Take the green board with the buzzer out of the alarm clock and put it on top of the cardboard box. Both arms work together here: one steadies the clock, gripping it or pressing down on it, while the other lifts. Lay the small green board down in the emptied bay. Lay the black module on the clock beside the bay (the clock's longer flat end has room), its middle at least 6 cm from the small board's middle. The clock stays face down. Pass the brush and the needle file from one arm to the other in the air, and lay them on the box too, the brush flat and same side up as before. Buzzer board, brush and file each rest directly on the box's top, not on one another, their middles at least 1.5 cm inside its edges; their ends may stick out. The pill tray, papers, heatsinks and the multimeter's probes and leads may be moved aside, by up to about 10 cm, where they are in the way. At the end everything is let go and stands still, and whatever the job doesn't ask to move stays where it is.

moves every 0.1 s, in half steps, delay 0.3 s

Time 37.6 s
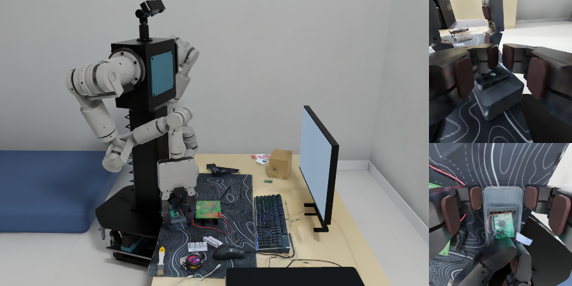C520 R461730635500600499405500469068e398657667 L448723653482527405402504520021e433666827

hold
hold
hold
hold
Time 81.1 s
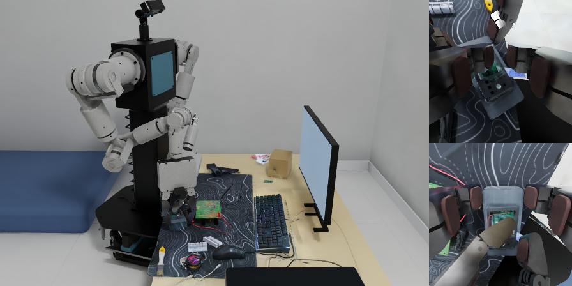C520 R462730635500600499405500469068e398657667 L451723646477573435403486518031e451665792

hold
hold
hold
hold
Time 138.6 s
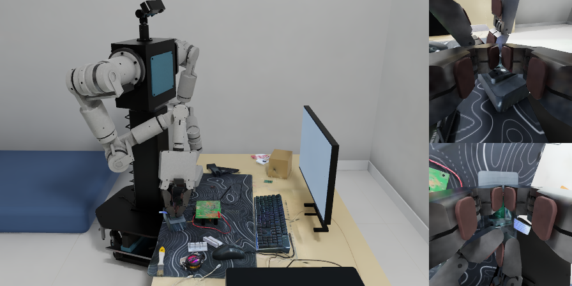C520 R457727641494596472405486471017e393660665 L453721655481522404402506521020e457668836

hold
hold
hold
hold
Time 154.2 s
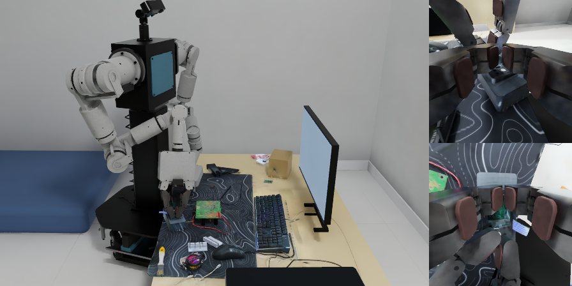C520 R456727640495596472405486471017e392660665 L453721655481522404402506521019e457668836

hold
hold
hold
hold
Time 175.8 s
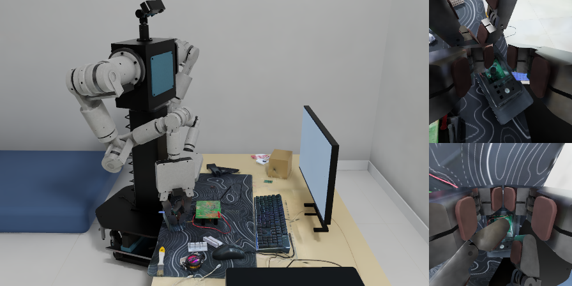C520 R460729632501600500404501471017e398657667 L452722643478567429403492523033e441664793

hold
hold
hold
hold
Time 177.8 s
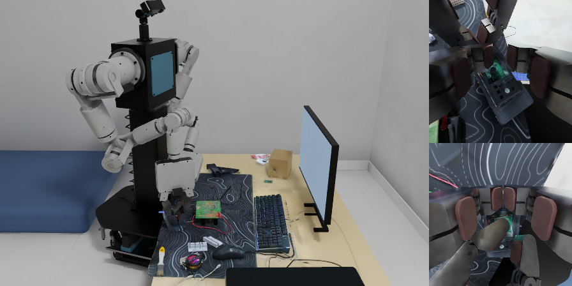C520 R460729632501600500404501471017e398657667 L452722643478567429403492523033e441664793

hold
hold
hold
hold
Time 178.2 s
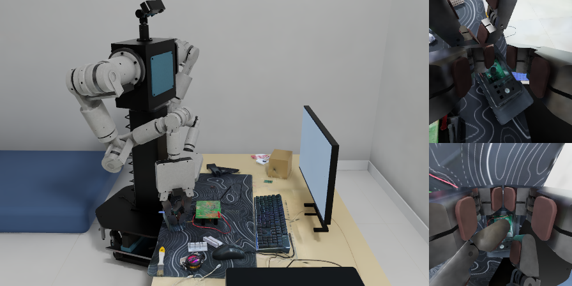C520 R460729632501600500404501471017e398657667 L452722643478567429403492523032e441664793

hold
hold
hold
hold
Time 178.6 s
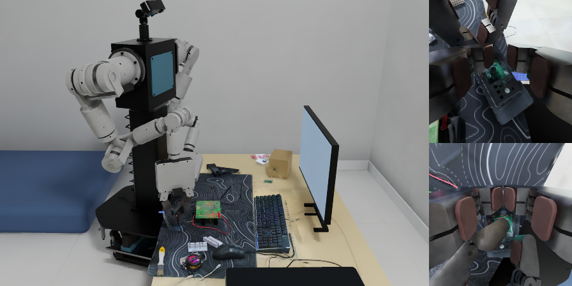C520 R460729632501600500404501471017e398657667 L452722643478567429403492522033e441664793

hold
hold
hold
hold
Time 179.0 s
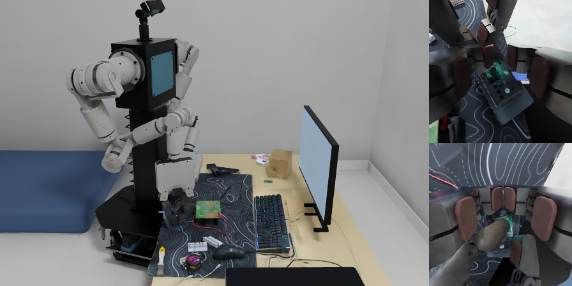C520 R460729632501600500404501471017e398657667 L452722643478567429403492522031e441664793

hold
hold
hold
hold
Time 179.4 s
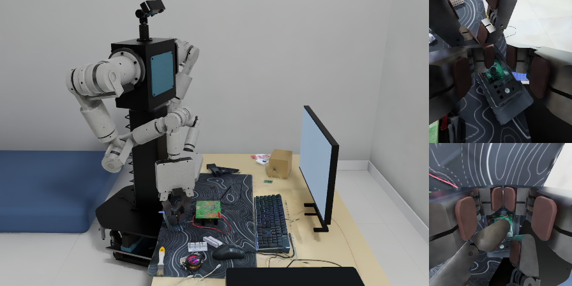C520 R460729632501600500404501471017e398657667 L452722643478567429403492522032e441664793

hold
hold
hold
hold
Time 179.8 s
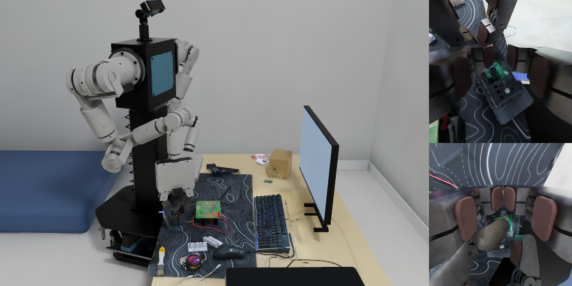C520 R460729632501600500404501471017e398657667 L452722643478567429403492522032e441664793

R500502500 L497506499
L495510498
L496510499
R500502500 L497510499e523506511
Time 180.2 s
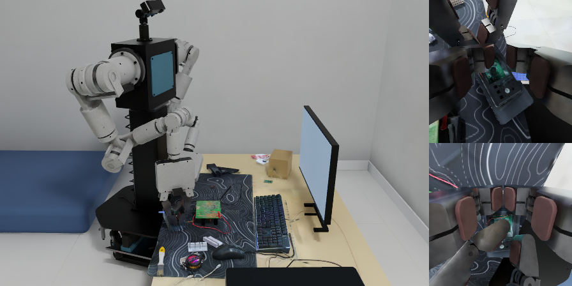C520 R460729632501600500404501471017e398657667 L452722643478567429403492522032e441664793

L497510499e527508512
L501510502
L501508502
L500506500
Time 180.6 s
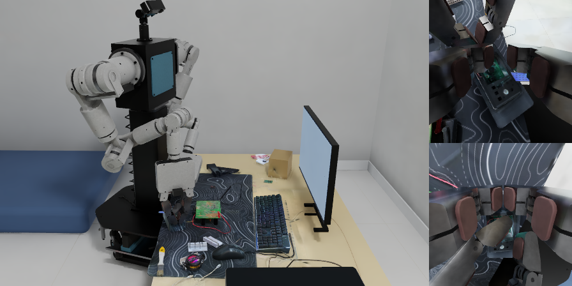C520 R460729632501600500404501471017e398657667 L451724643478567429403492522033e442665794

L500506500
L500506500
L500504500e512502504
Le512502504
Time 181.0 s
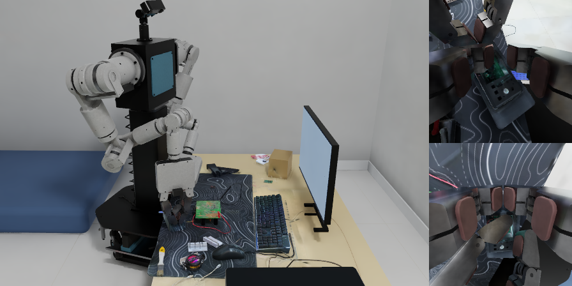C520 R460729632501600500404501471017e398657667 L451725643478567429403492523031e444665795

hold
hold
hold
hold
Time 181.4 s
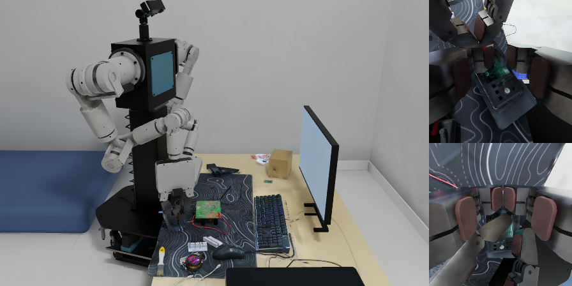C520 R460729632501600500404501471017e398657667 L451726643478567429403492523032e445666795

hold
hold
L501500502
L499500503
L498502505
L498500505
L497500503
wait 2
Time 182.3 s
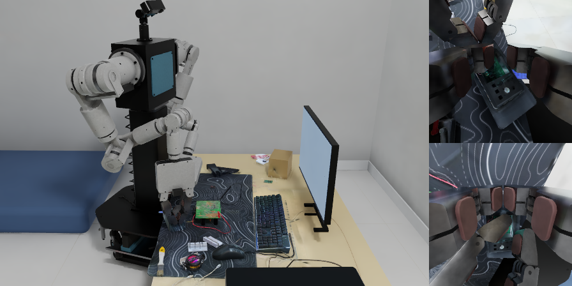C520 R460729632501600500404501471017e398657667 L451726643478567429403492523032e445666796

hold
L501500502
L499498504
L499498504
hold
L501498502
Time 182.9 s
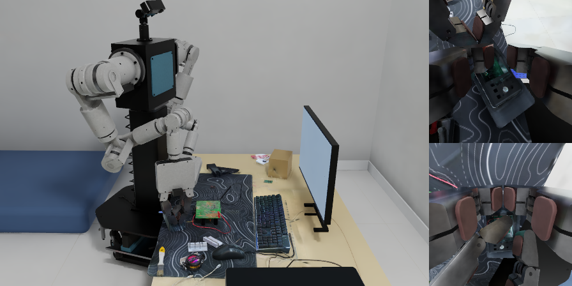C520 R460729632501600500404501471017e398657667 L451726643478567429403492523032e445666796

L499496503498500501500
L499498503496500499500
L499498503
L499498504498500501500
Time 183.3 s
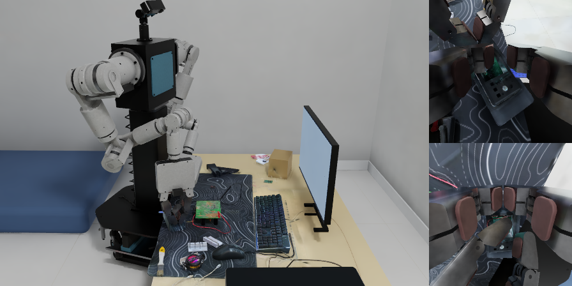C520 R460729632501600500404501471017e398657667 L451725644478567429403492523032e445666797

L499496503496500501500
L499498503
L499498504496500499500
hold
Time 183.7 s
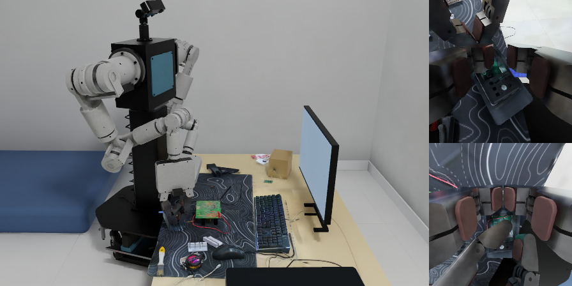C520 R460729632501600500404501471017e398657667 L451725645478565428403493523032e445667799

hold
hold
hold
L501496497504500501500
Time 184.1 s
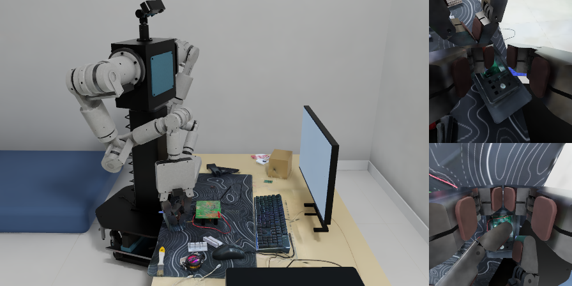C520 R460729632501600500404501471017e398657667 L450724645478564426403493523032e444667801

L502494493510500499500
L504494488520496502500
L502494487527494505500
L501494485529496505500
L503494484527496503500e595474426
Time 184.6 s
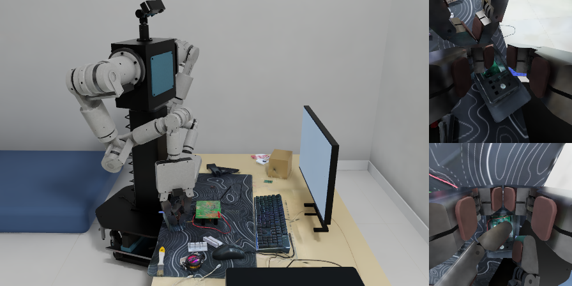C520 R460729632501600500404501471017e398657667 L450724645478568430403491522032e446666796

L507498489515498499500
L509504497
L503508501
L500508500
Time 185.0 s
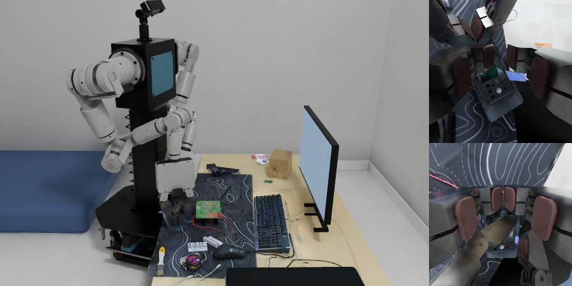C520 R460729632501600500404501471017e398657667 L450724642478580444403484516032e454661781

L500508500
L500506500
hold
hold
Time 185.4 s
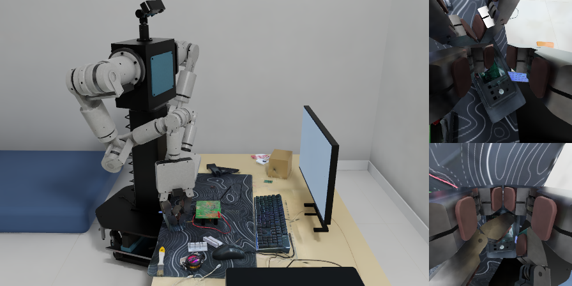C520 R460729632501600500404501471017e398657667 L451725642478580444402485516032e457660780

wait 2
L500496500
L500492500
L504492499
L506494500
L507498502
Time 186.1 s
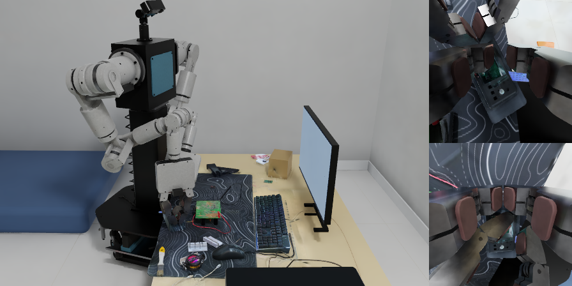C520 R460729632501600500404501471017e398657667 L451725642478580445402485516032e457660780

L505502502
L503504501
L501506502
L499504504
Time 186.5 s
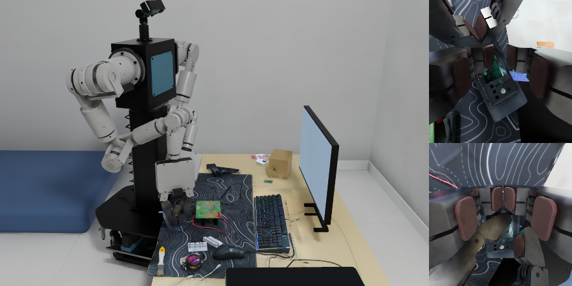C520 R460729632501600500404501471017e398657667 L452725643478580445402485516032e458660780

L498502505
L498502505
L498502505
hold
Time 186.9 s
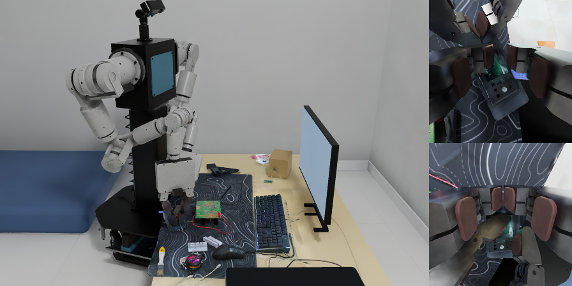C520 R460729632501600500404501471017e398657667 L452725643478580445402485516032e458661780

hold
hold
hold
L501500502
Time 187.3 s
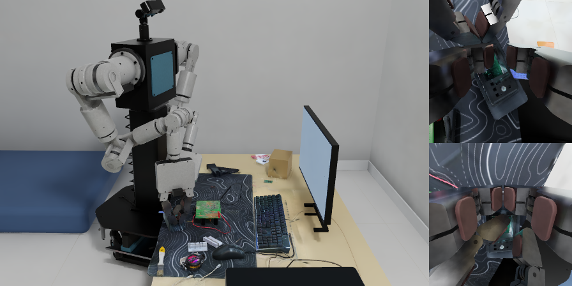C520 R460729632501600500404501471017e398657667 L452725643478580444402485516032e457661781

L501498502
L501498502
L498496501498500501500
L499496503496500501500
L499498503496502499500
L501498504494502500500
L501498504494502500500
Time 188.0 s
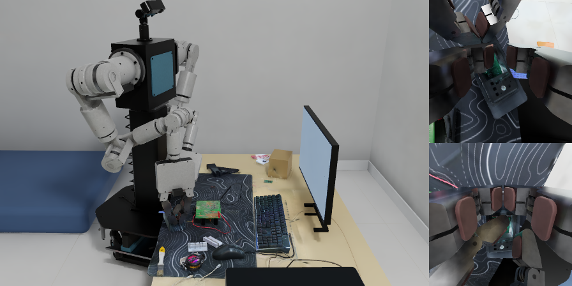C520 R460729632501600500404501471017e398657667 L452724644478580443402485516032e457661782

L500500506494502500500
L499498504494502500500
L499498504494502500500e485506518
L501498504494502500500e483506519
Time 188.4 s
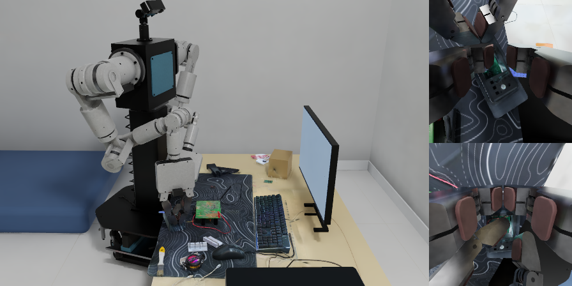C520 R460729632501600500404501471017e398657667 L452724644477577441403485518032e457663786

L499498504492500503500
L501498504492502501500
L501500504494502500500
L499500504494502500500
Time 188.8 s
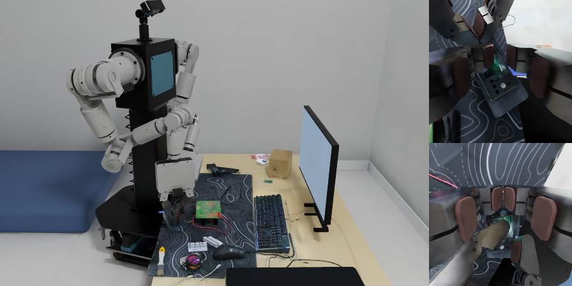C520 R460729632501600500404501471017e398657667 L451724645476574437403486520032e455664790

hold
Le489500500
Le488498496
hold
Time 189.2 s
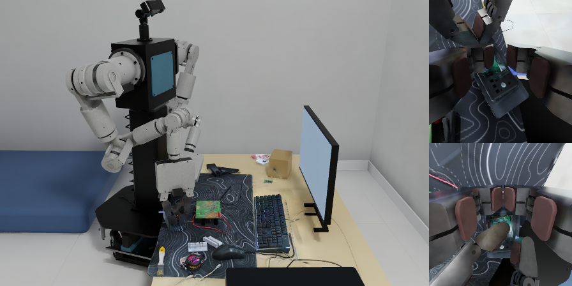C520 R460729632501600500404501471017e398657667 L451724646475571434403487522032e455666794

hold
hold
L500500500492500501500
L501498502485500499500
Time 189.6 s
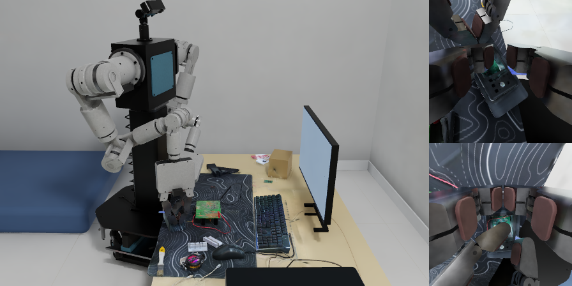C520 R460729632501600500404501471017e398657667 L451724646475571434403487522032e454666795

L499504509480502497500
L496506508473502497500
L497512510485500499500e470504542
L499516509e468500505
L500506500
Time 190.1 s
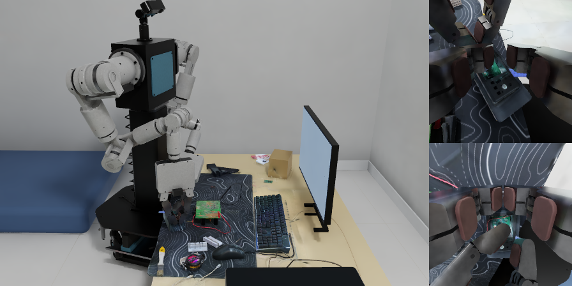C520 R460729632501600500404501471017e398657667 L451722645475561425403492525032e452668803

L500506500
L498504501
L496502501
L496502499e480498492
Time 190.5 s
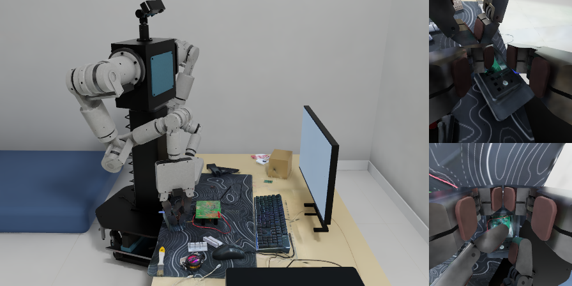C520 R460729632501600500404501471017e398657667 L451724646476558422403493525032e448668808

L495500498e480496490
L497496499
L502492499
L503494497
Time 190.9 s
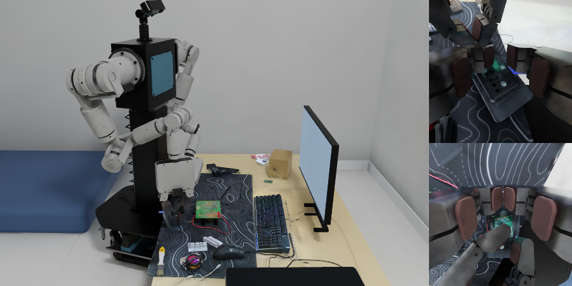C520 R460729632501600500404501471017e398657667 L450724646476558422403493525032e447668807

L504498492
L506500492
L506500492
L504500494
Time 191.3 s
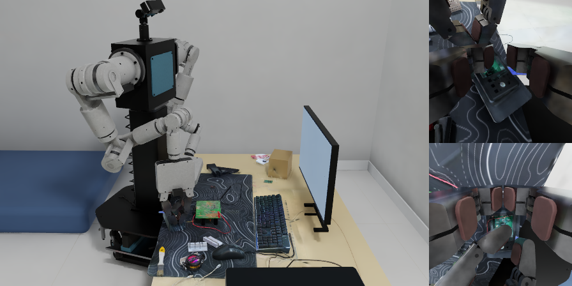C520 R460729632501600500404501471017e398657667 L450724646475558422403493525032e446668806

hold
hold
hold
L500502500
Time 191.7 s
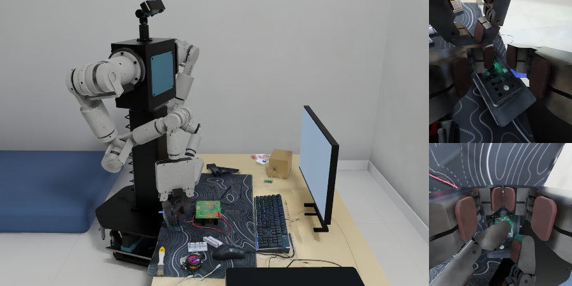C520 R460729632501600500404501471017e398657667 L451724644476558423403493525032e447668805

L501504502
L501506502
L500506500
L500508500
L501506502
L499504504
L498502505
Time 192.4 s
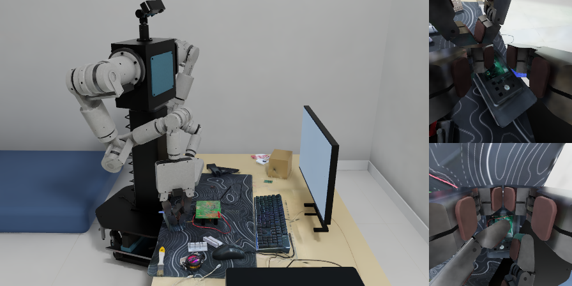C520 R460729632501600500404501471017e398657667 L451725644476558422403493525032e447668805

L499502504
L498502505
L499500504
hold
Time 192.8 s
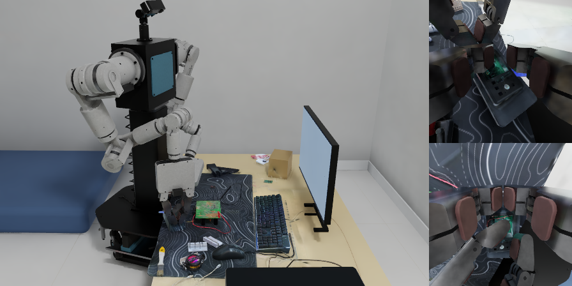C520 R460729632501600500404501471017e398657667 L451725645476558422403493525032e447668806

hold
hold
hold
L498498501
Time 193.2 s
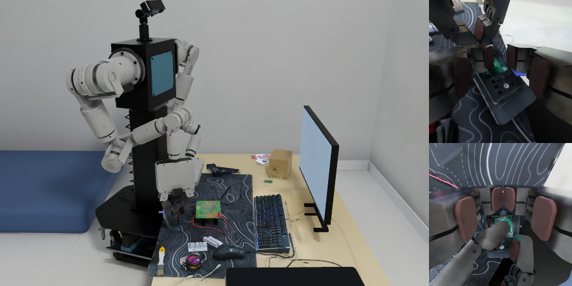C520 R460729632501600500404501471017e398657667 L451724645476558422403493525032e446668806

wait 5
L501498502
hold
hold
hold
hold
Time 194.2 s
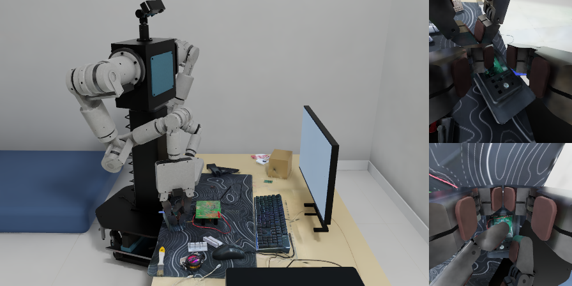C520 R460729632501600500404501471017e398657667 L451724645476558422403493525032e446668806

hold
L498498501
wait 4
L500498500
L501496502
hold
hold
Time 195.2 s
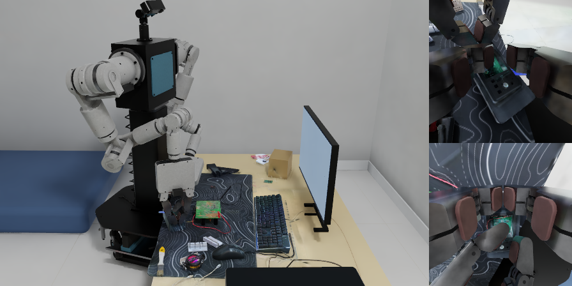C520 R460729632501600500404501471017e398657667 L451724646476558422403493525032e446668806

hold
hold
hold
L500498500
